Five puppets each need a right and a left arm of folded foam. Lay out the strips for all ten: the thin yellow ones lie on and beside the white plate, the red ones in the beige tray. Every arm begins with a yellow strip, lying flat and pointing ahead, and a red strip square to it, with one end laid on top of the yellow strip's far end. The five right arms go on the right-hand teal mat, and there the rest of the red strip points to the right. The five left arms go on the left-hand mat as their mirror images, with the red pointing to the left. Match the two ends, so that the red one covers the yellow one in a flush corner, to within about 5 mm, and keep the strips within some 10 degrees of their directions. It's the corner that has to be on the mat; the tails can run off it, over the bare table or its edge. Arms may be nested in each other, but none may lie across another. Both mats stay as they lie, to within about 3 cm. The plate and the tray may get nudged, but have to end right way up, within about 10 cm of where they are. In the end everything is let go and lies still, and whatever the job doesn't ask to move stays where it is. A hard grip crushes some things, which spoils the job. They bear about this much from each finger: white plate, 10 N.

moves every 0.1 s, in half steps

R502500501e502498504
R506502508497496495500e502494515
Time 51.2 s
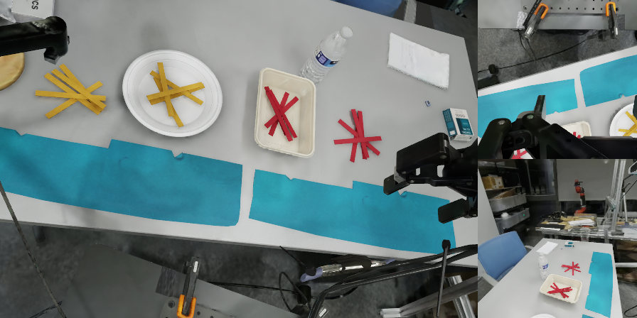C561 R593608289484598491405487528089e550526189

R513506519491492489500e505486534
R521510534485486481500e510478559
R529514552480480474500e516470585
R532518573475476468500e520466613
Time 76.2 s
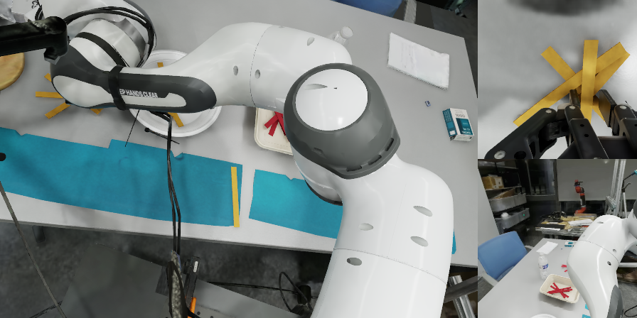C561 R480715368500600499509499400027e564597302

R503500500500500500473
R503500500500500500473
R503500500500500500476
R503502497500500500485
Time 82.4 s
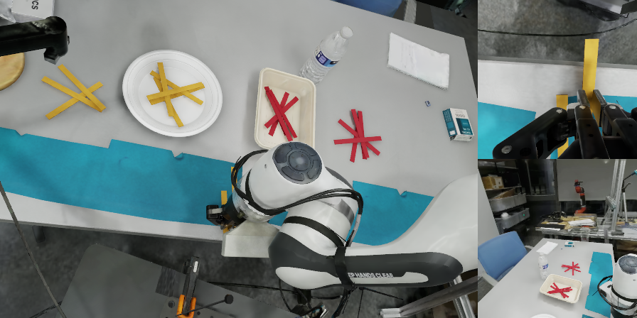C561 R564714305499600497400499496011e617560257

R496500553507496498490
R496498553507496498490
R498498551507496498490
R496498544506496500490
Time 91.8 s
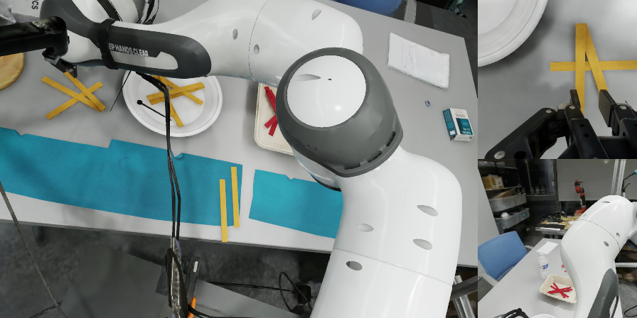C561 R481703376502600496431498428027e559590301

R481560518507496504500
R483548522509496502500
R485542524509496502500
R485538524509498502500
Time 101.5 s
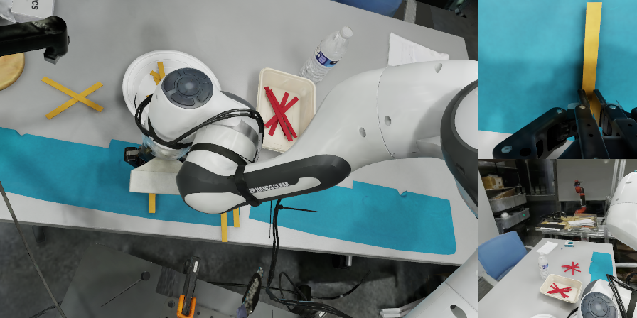C561 R524715330500600500400500494015e592567286

R501498498498500499510
hold
R498474499
R498452499
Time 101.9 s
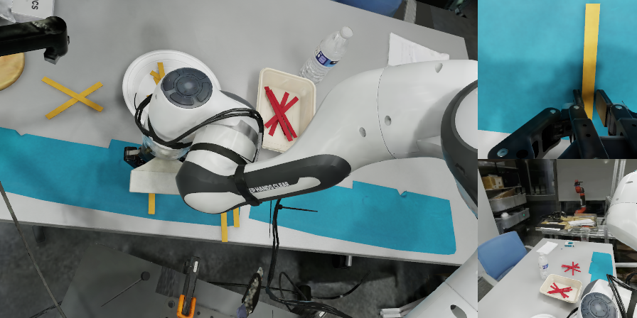C561 R524714331500600500400500494021e592566285

R496412502500484500500
R497380503500470500500
R490368515500456497506
R480370525501448496506
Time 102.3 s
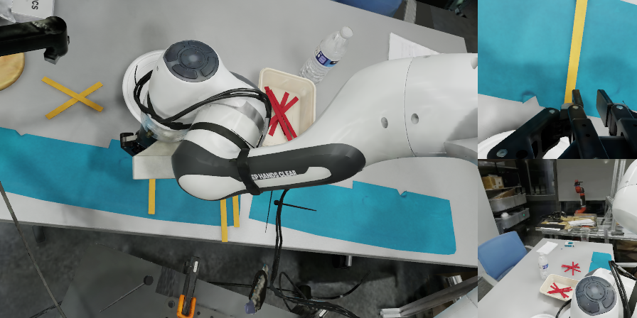C561 R520699333498600500402498481025e593559280

R466400536500448494505
R452426546498452496500
R461458538498466499500
R452478549497468500500
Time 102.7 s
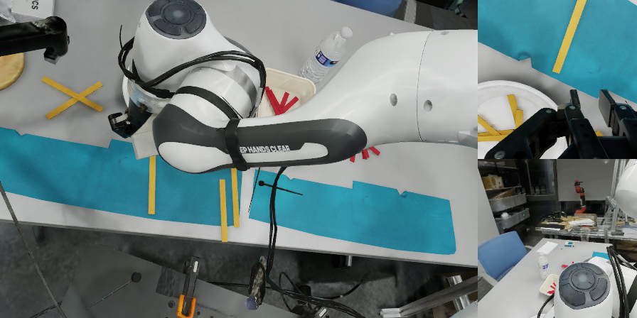C561 R515688339501600501409501459027e590555279

R444490555497466500500
R429496566496462502500
R418500572496458505500
R414504577496458505500
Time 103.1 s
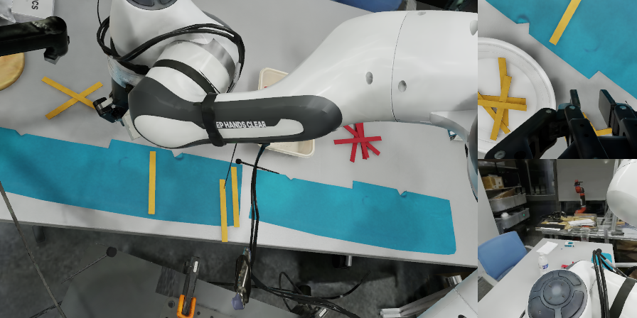C561 R506686347502600502418503442027e586559284

R416508578495458503500
R417510576495460503500
R419510578495460503500
R420512576495460503500
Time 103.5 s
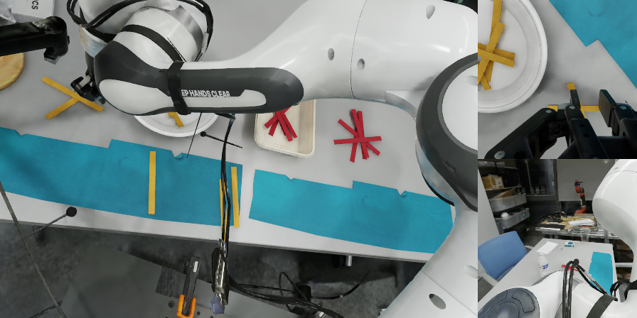C561 R495686357502600502432503426027e579566291

R422514578495458503500
R424514575493460502500
R431514570493464502500
R442514558493470502500
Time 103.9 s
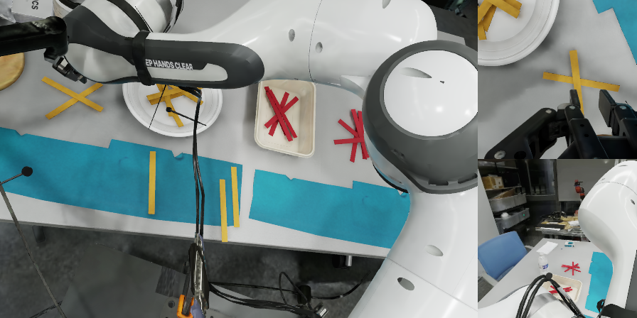C561 R486686365501600502447502415027e572573296

R451514550495476503500
R460514542495482503500
R468512536496486502500
R474512533496488502500
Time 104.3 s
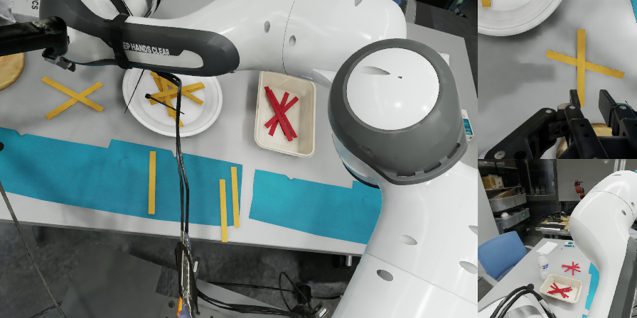C561 R479686371501600501457502410027e566578298

R476510527496490502500
R482510521496492502500
R483510520496494502500
R484510518
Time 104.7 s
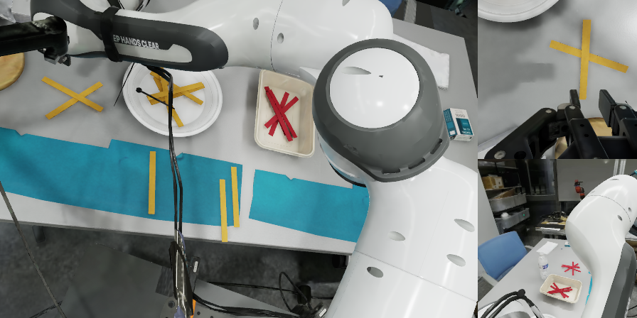C561 R477686374500600501460501408027e563581299

R484508518
R486508517
R489508512
R492510509
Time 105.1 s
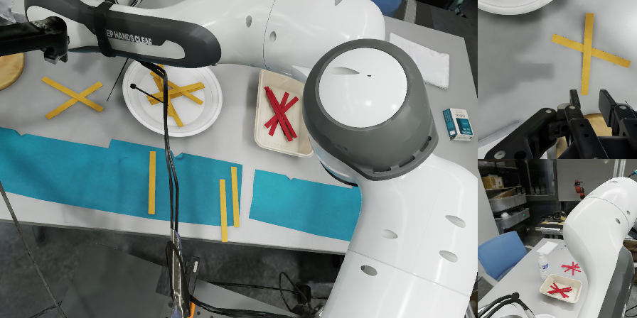C561 R475686375500600501460501408027e561582300

R496510507
R498510506
R499508504
R499508504
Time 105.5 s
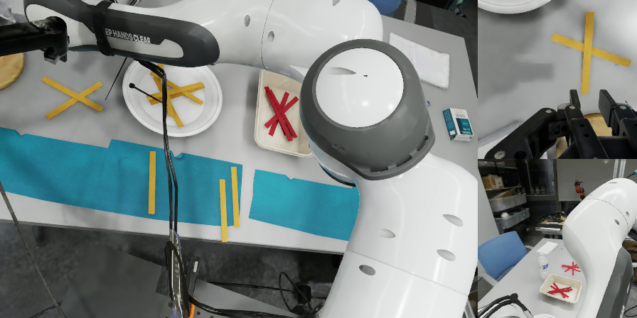C561 R475687376500600501460501408027e561582300

R499508504
R497506503
hold
hold
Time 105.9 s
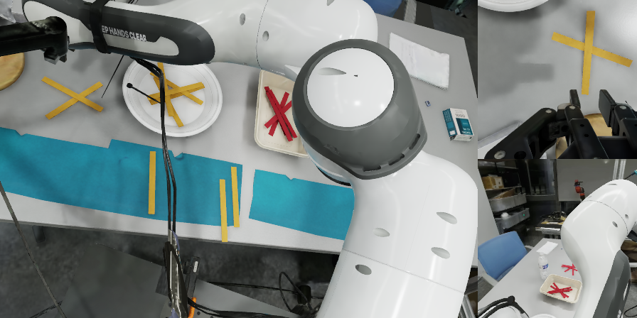C561 R475688376500600500461500408027e559583300

hold
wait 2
R502518494
R502538489
R500564482
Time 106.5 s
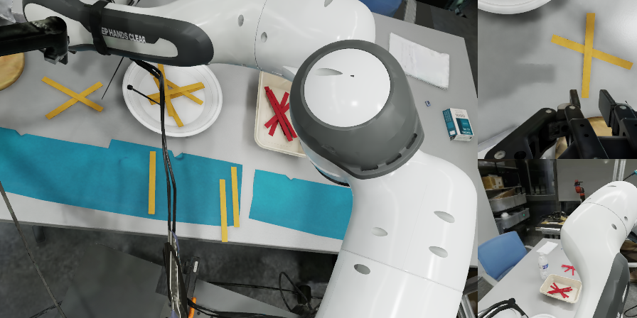C561 R476690375501600499461499408027e559584300

R496582478
R493592481503502503500
R491588486506504502500
R488568492507504504500
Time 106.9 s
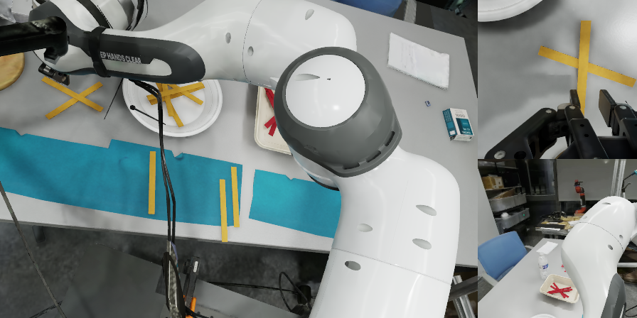C561 R476703371502600496461497408027e558589301

R487556499507504504500
R488544505507504504500
R488538511509504502500
R488534511509504502500
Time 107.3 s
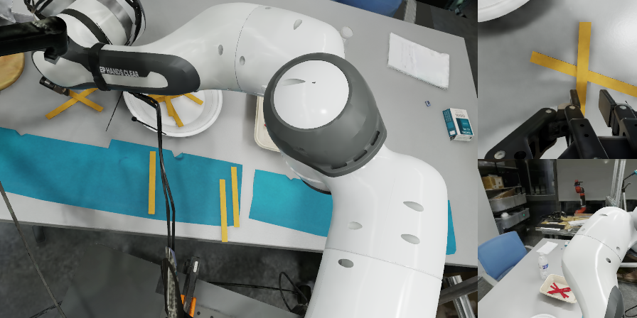C561 R476710370502600496461497408027e558593302

R488528511510504504500
R488522511509504505500
R488520511507504504500
R488520511507504504500
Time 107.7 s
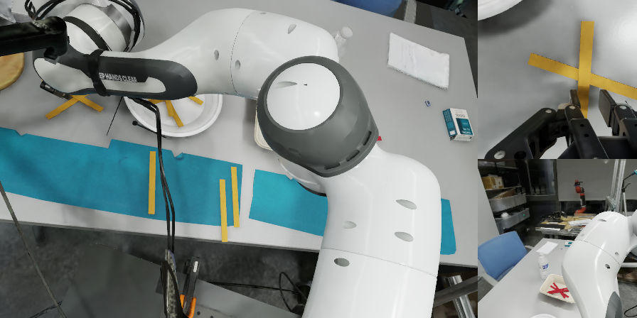C561 R476713370502600496460497408027e557595302

R488516511507502504500
R486514509509502502500
R488512511509502502500
R488510511507502504500
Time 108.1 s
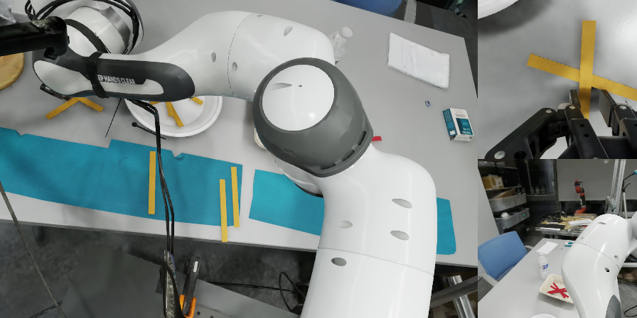C561 R476715370502600496460497408027e556596302

R488508511507502504500
R489508509507502504500
R489508509507502504500
R488510508507502504500
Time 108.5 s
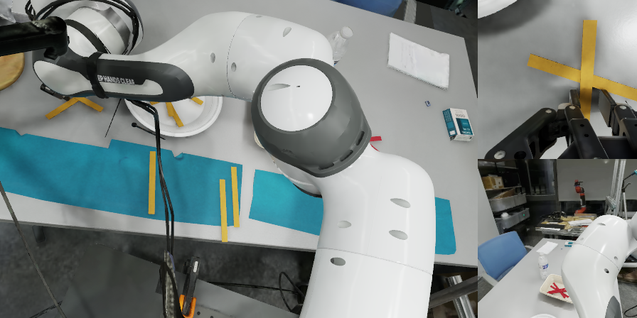C561 R476715370502600496460497408027e556597302

R488508508507502504500
R489506506506502502500
R492504506506502502500
R492502506506502502500
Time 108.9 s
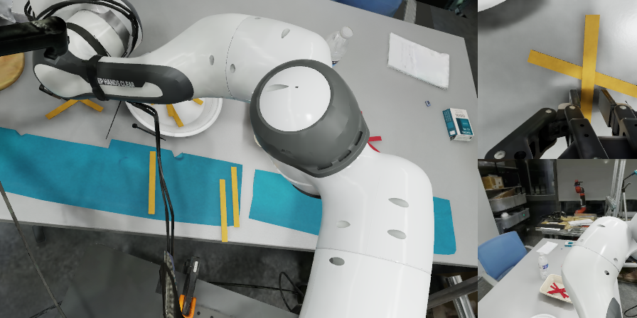C561 R475716371501600498460498408027e556597302

R495502503
hold
hold
hold
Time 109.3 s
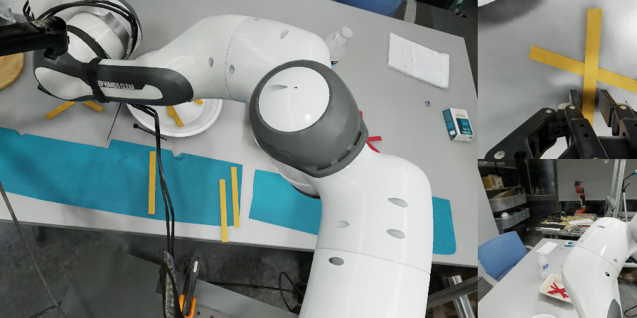C561 R475716372500600500460500409027e556598302

hold
R501500496
R501500496
R503500497
R503500497
R503500497
R503500497
R501500496500500500473
R501502496500500500473
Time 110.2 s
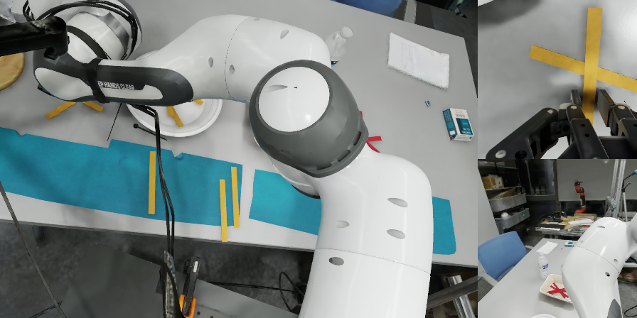C561 R474716372500600500460500409025e556598302

R501502496500500500476
R503502497498500499485
R504502498498502499489
R504502498498502499489
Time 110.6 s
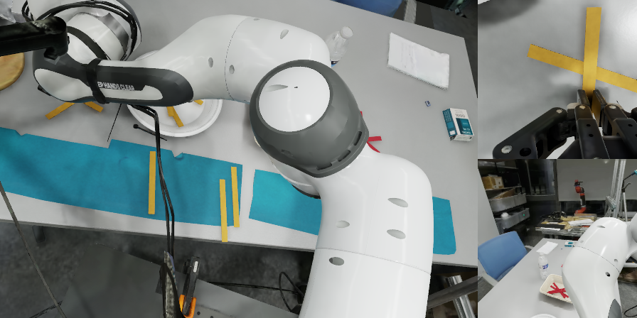C561 R474716372500600500460500409012e556597302

R504502498498500499489
R504502498
R504502498
R504502498
R504502498
R504502498
R504502498
R504502498
R504502498
R504502498
R504502498
R504480498
R504460498
R513428488498510499490
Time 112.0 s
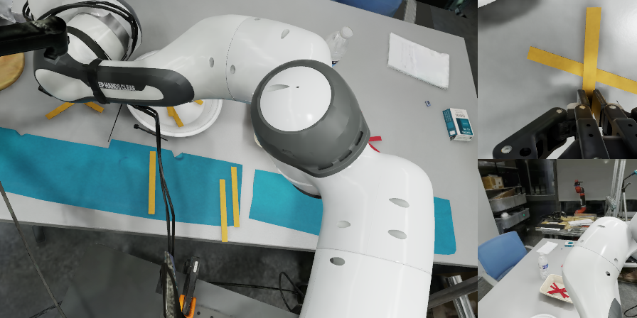C561 R475716371500600500459500409012e557596302

R520398480500520500490
R534396461500532500490
R547408443501538498490
R558434428500542497490
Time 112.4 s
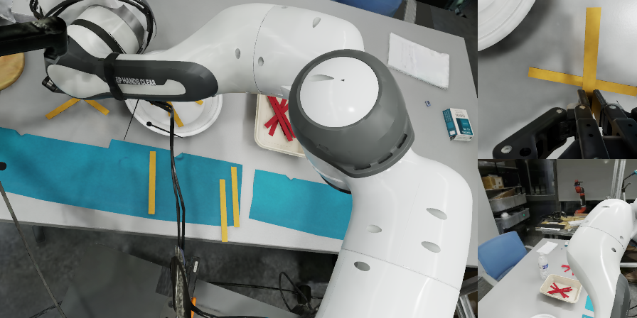C561 R480706367501600499446500416012e564588301

R557454422500542500490
R553464424503542503490
R549468429505542504490
R549468434506542502490
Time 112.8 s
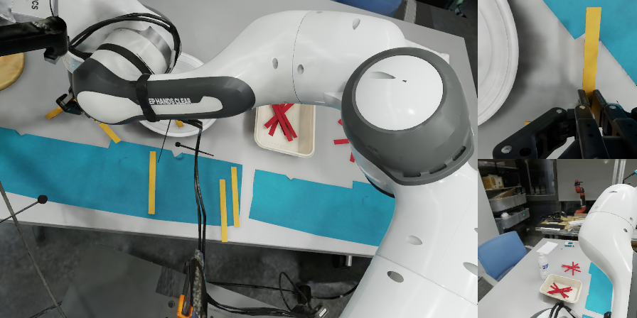C561 R490705354501600496428498431012e573579297

R550468440509542502490
R549466444510542501490
R547466446510542501490
R547466446510542501490
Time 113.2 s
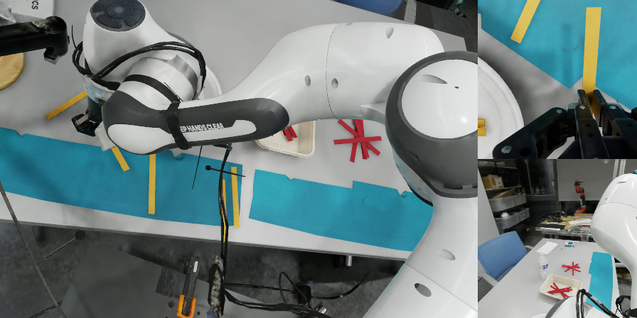C561 R499705343501600495414498449012e581572293

R546466447511540499490
R546466450513540501490
R546466450513540501490
R545470452511540502490
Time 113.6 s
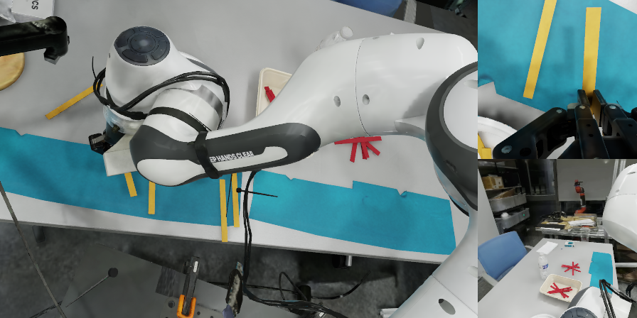C561 R509705332501600495405499470012e586565288

R544476453510540501490
R540490460510536501490
R531500471511532502490
R516500485511524502490
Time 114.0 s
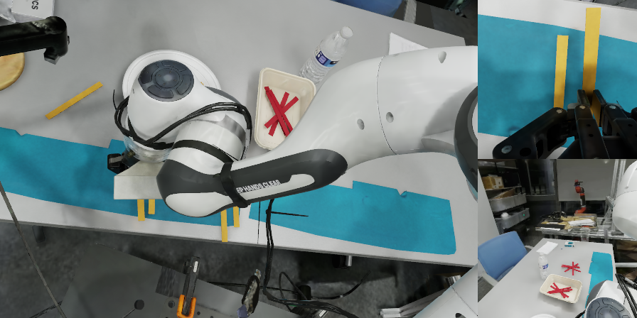C561 R518708322501600495401501490012e589561284

R500504500511514502490
R490506515510506504490
R482506524510500504490
R476508527510498504490
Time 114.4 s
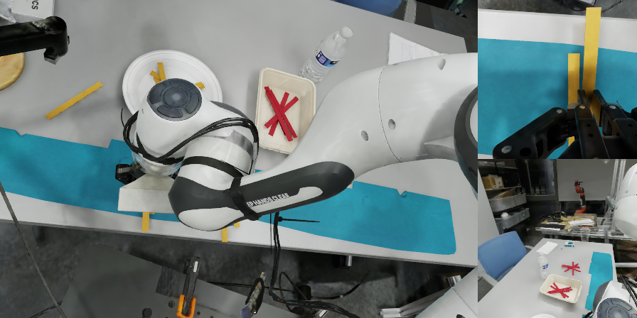C561 R521711319502600495400502496012e590561283

R471508527510496504490
R467506529509496505490
R464506532510496506490
R464508535509496508490
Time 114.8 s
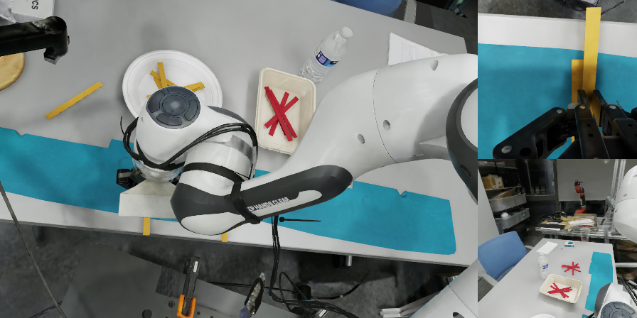C561 R522713317503600496400503496011e589562284

R464510538509496508490
R463508539508496507490
R461502538509498505490
R460498540509496505490
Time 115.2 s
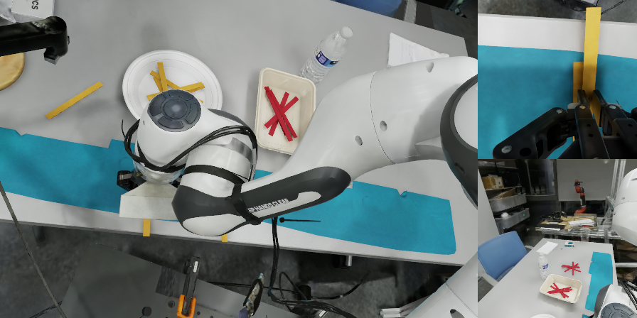C561 R522715317502600496400502496011e589563285

R461496538509496505490
R461496538509496505490
R464496538509496505490
R467496532506496505490
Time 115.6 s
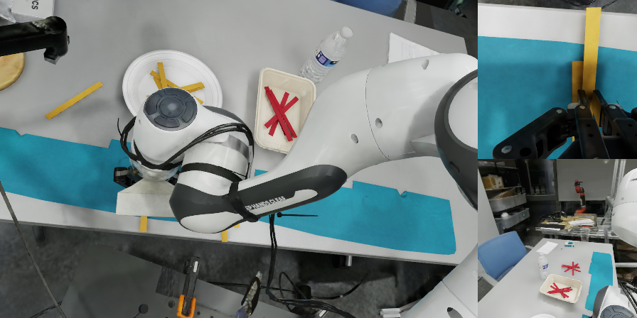C561 R520715320502600498400502495011e588564286

R476496521505498504490
R487496512
R495496503
hold
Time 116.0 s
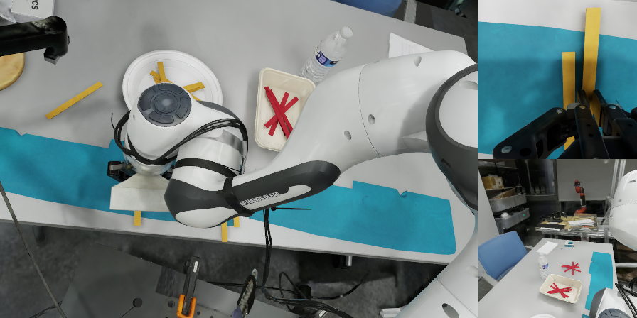C561 R517715322500600500400500494011e587565287

R503496497
R504496498
R505496497
R505496497
R505496497
R504496495
R502498494
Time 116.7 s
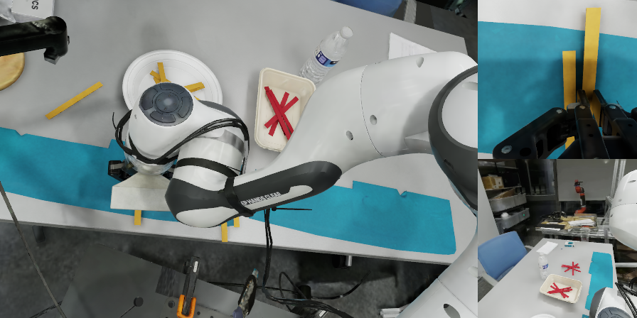C561 R517715323500600500400500495011e588565287

R502498494
hold
hold
hold
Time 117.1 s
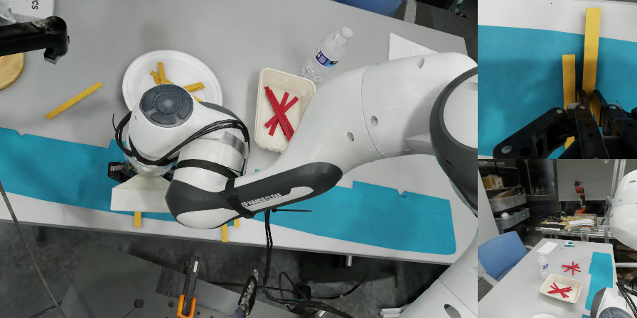C561 R517715322500600500400500494011e588565287

hold
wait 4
R502498501500500500514
R502498501500500500510
R500500500500500500510
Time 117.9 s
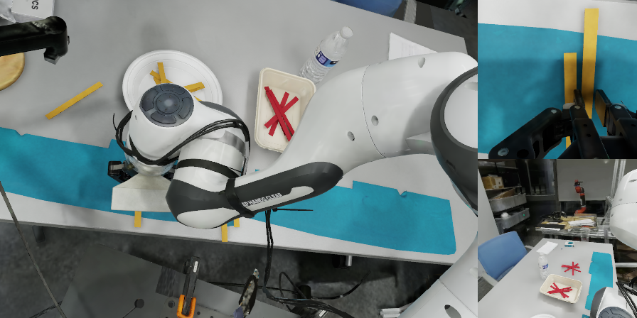C561 R518714322500600500400500494021e588564286

hold
R498480499
R500460500
R497420503500514500500
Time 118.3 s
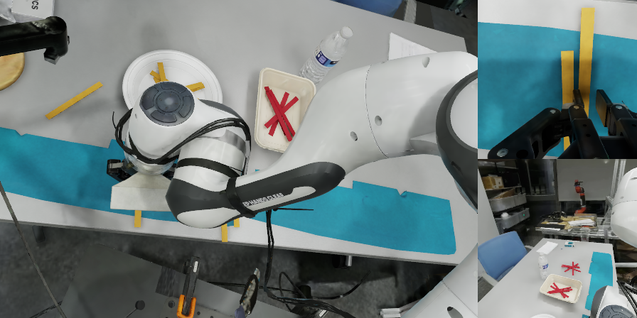C561 R517712322499600500400499495021e588562285

R500388506498526499500
R492376522498536496506
R488376535498540493506
R478404550498540493505
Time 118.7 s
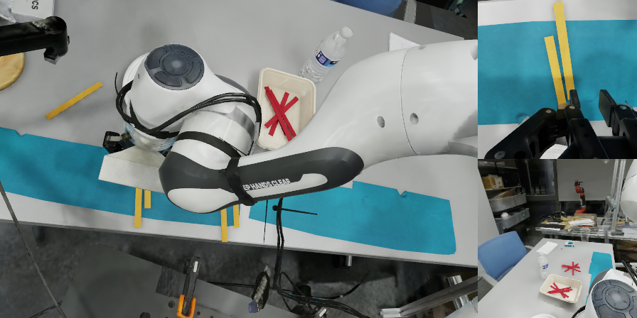C561 R513694327497600501401497512028e588553278

R469430560498540493500
R461462569497538495500
R454482577495538496500
R446496580494538498500
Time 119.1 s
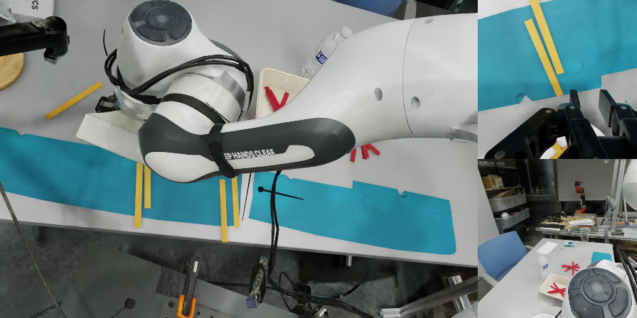C561 R509686336500600502404499529027e583549278

R440506581494536500500
R437514581494536500500
R437520581492536501500
R439522582492538501500
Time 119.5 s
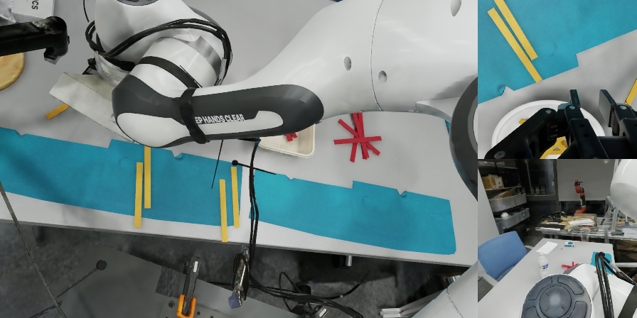C561 R502684346500600504410498543027e578552282

R439522582492538501500
R440522578492536501500
R447524570492532501500
R456526557492528501500
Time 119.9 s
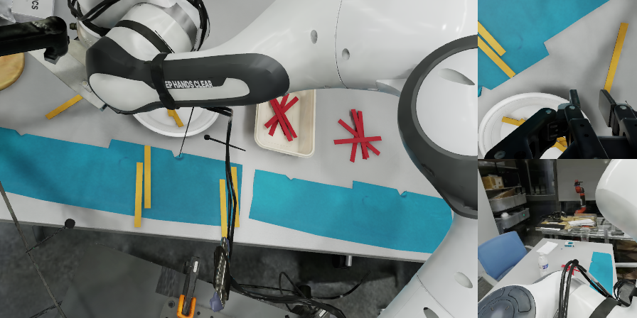C561 R494684358500600504419497558027e572558289

R462526546490524499500
R470526537490520499500
R474526530490516499500
R477526523490514499500
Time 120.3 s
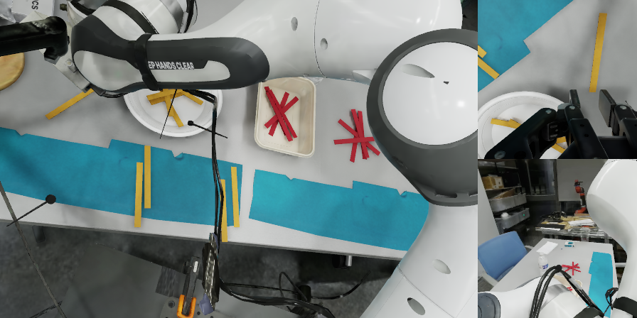C561 R490684364499600504423497564027e569562291

R481526518490512499500
R484526512490510499500
R485524511491508498500
R485524511491508498500
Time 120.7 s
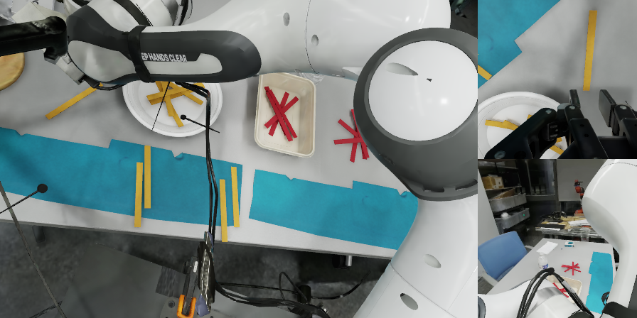C561 R488684367499600504425497566027e567564293

R485524511491506498500
R488524508491506498500
R492526503491506498500
R494526498491504498500
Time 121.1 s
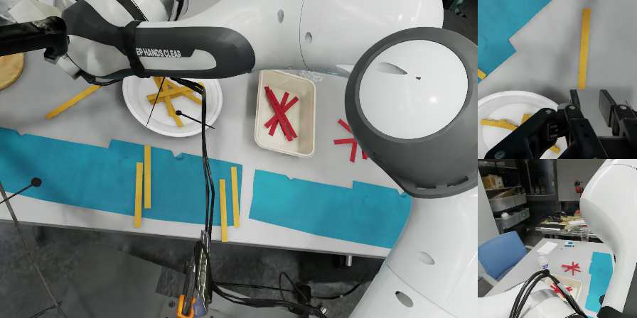C561 R487684369499600504425496567027e566565293

R495526496489504498500
R497526495490504496500
R495524496491504498500
R494522498493502499500
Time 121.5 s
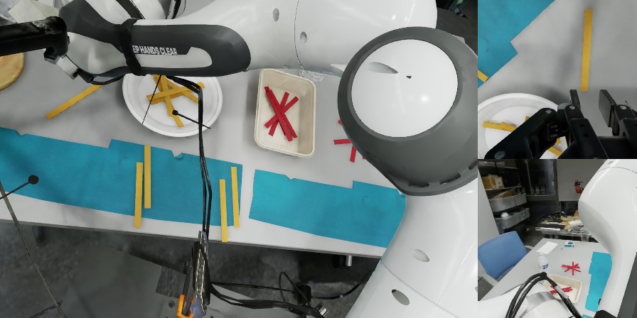C561 R487686368500600502426499568027e565566294

R496516499
R500508500
hold
R503496500
